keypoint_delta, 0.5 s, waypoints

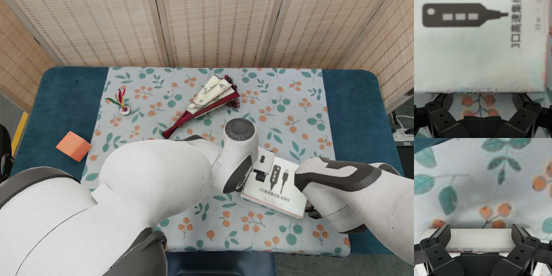R 334 839 149, -14 99 6, -37 1 -93, 85. L 120 843 226, 15 99 -7, -37 -1 -93, 85. Camera 864, -1 92 40, 100 1 0

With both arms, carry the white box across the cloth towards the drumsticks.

R476484506494500499495497498 L525477493503500500503498500
